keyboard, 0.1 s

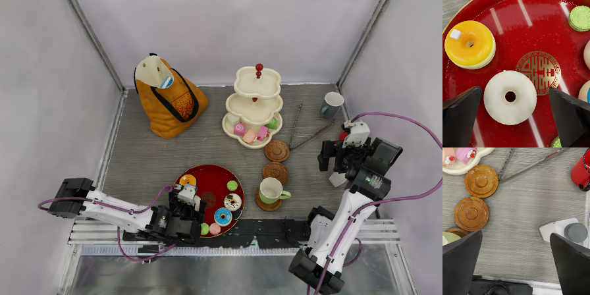R 337 709 371, -6 58 82, 100 -1 8, 84. L -144 911 290, 31 48 82, 94 -2 -35, 85. Camera 963, -4 86 50, 100 4 0

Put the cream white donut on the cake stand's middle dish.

L> a3 f5 j1 x1
